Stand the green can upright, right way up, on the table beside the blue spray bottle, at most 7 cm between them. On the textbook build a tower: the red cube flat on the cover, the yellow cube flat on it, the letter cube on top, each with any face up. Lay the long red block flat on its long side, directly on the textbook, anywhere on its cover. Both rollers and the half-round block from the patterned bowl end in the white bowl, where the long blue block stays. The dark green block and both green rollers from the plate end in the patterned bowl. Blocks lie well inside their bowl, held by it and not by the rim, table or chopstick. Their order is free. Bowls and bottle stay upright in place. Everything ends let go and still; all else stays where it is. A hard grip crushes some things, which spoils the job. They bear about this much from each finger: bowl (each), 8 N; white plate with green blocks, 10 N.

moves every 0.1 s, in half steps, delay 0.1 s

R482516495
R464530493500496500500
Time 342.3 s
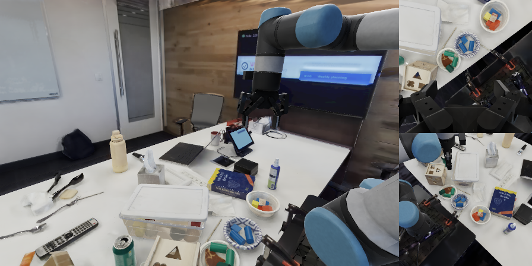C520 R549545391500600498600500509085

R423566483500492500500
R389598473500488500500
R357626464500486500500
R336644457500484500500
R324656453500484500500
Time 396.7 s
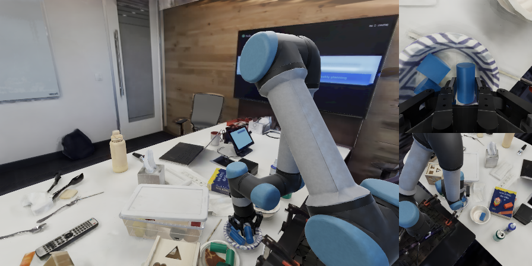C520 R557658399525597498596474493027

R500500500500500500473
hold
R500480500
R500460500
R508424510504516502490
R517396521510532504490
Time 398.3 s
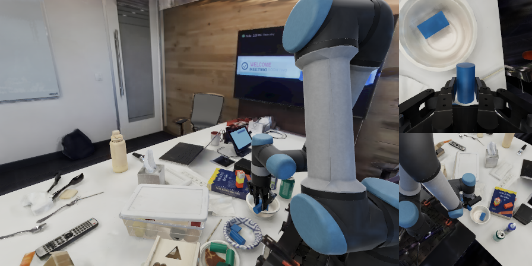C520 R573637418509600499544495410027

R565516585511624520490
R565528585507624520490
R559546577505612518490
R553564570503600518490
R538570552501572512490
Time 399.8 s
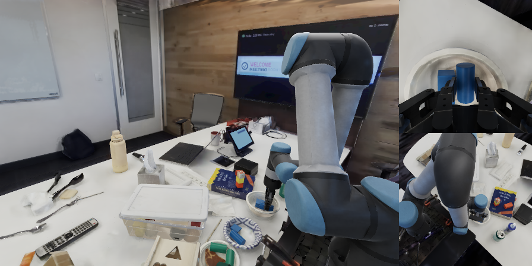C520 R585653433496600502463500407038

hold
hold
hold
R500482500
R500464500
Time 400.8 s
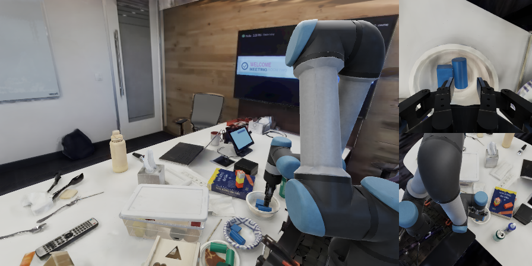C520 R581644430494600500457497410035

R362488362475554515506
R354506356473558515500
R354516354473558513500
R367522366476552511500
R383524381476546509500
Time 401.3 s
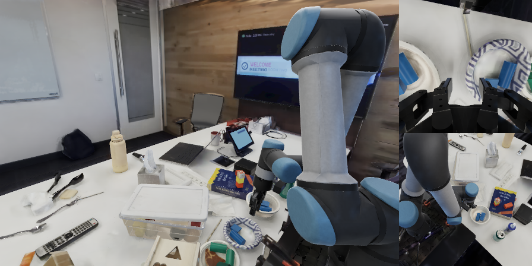C520 R560644410485598490434483427041

R408522404480536507500
R429520425484528505500
R454514448490518504500
R471508467494510502500
R485504479
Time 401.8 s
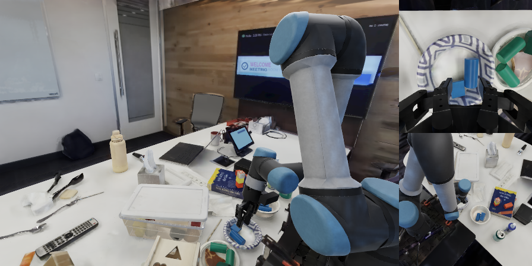C520 R549647399479597485423475441041

R493502488
R496502492
R498502492
R498500494
R500500496
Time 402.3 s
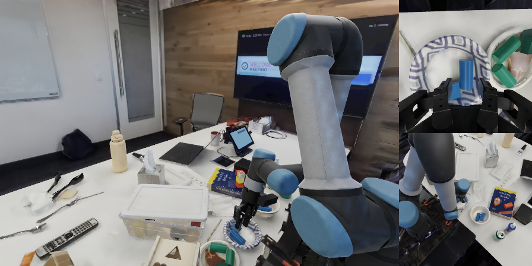C520 R548647397479597485423474442041

hold
hold
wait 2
R496520498500502500494
R492540494500502500494
R488556492500502500494
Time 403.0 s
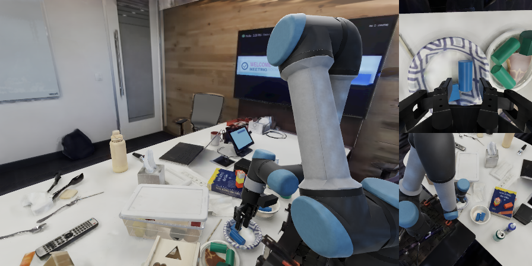C520 R548648397479597484423474442041

R486564491
R488558494
R488552496
R492536498
R494524500
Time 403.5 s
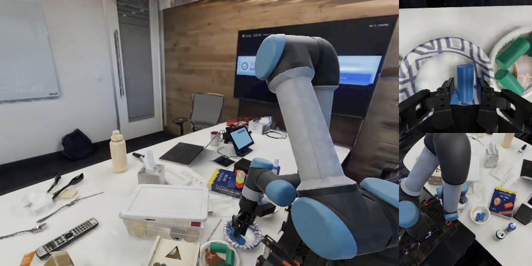C520 R546656395479597484423474442035

R496512502
R498506502
R498502504500502500464
R498502504500502500464
R498500504500502500464
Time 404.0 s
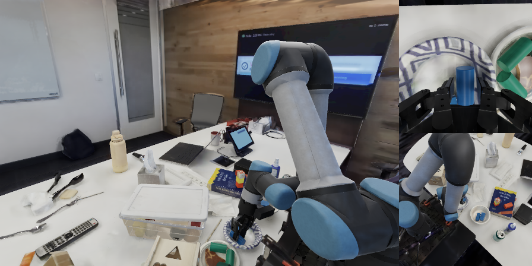C520 R546658395479597484422474442035

hold
R500500502500500500473
R500496500500500500473
R500496500500500500473
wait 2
R500476500
R500456500
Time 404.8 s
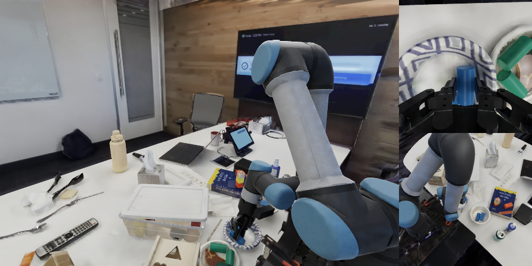C520 R546658395479597484422474443027

R512434510504494498490
R523416521506490496490
R560408557512474493490
R592406588516462489490
R625416619521450483490
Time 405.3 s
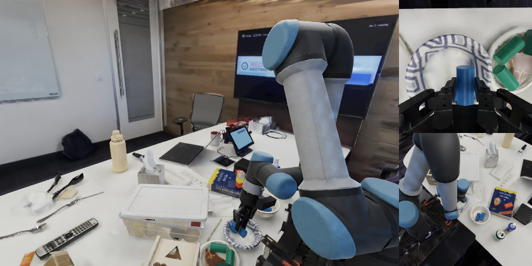C520 R549647399482597486426477437027

R646426640525442481490
R656450651525438477490
R658470655523436477490
R639504634519444479490
R619530615515452481490
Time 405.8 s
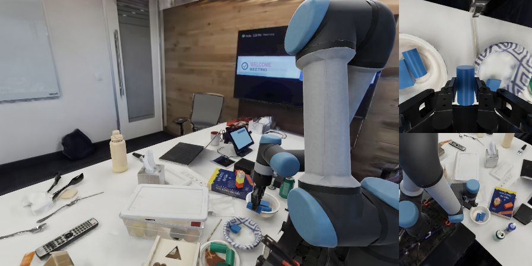C520 R571639421495600495447493415027

R583550580511468486490
R554562550506480490490
R531560527504488494490
R517554513502494498490
R510538506
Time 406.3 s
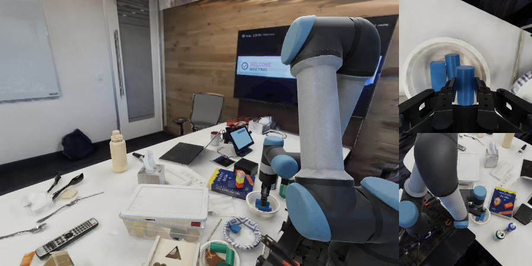C520 R580647430501600499460500409027

R508524504
R506514502500500500514
R504508502500500500508
R504504502500500500508
R504502502500500500508
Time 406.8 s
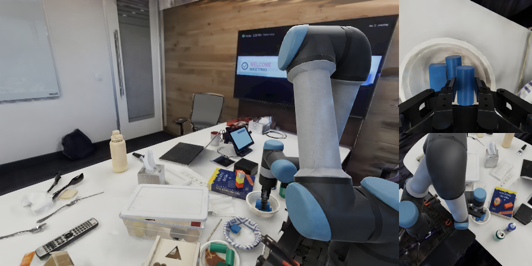C520 R581650431501600500460500408027

R504500502500500500508
hold
hold
hold
hold
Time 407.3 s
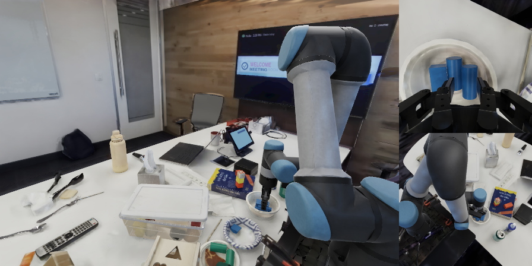C520 R581650431501600500460500408035

hold
R498482498
R498464498
R481452485500506500500
R463446470500512500500
R422460439500524500507
R388474411500536500507
R362496390500544500507
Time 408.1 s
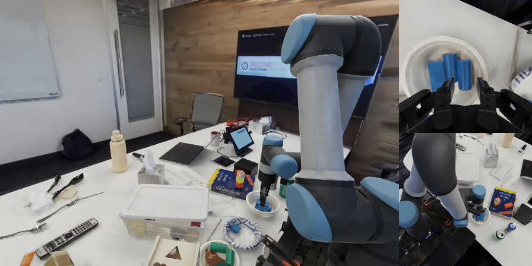C520 R575643427501600500454500411035

R347512377500548502507
R355520384502546502500
R366526390502542502500
R394524409500534500500
R417522428500526500500
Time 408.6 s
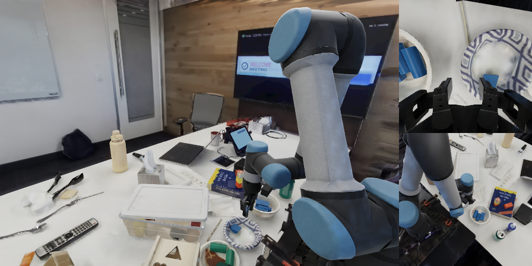C520 R554645411500600500434500424042

R446516450500518500500
R467510469500510500500
R483506481
R490504490
R496502492
